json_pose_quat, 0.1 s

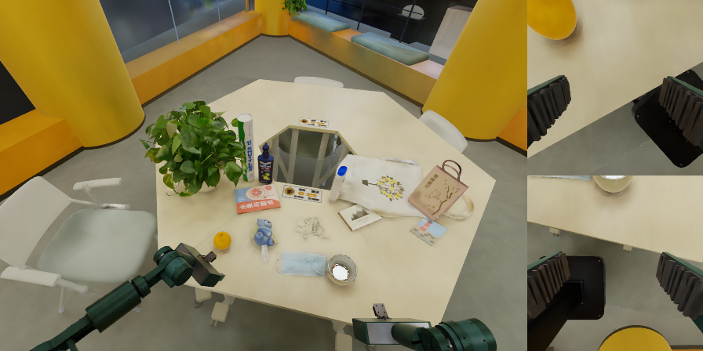R 241 -301 202, 32 -1 -95, 0 -100 1, 80. L 437 184 108, 27 -26 -93, -67 -74 1, 80. Base. Camera 61 0 1003, 69 0 -73, 0 -100 0
{"right": {"position": [0.241, -0.301, 0.202], "rotation": [0.004, 0.987, 0.002, 0.160], "gripper": 0.080}, "left": {"position": [0.437, 0.184, 0.108], "rotation": [0.074, 0.916, -0.353, 0.177], "gripper": 0.080}, "base": [0.000, 0.000, 0.000]}

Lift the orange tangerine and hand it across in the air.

{"base": [0.010, -0.002, 0.007]}
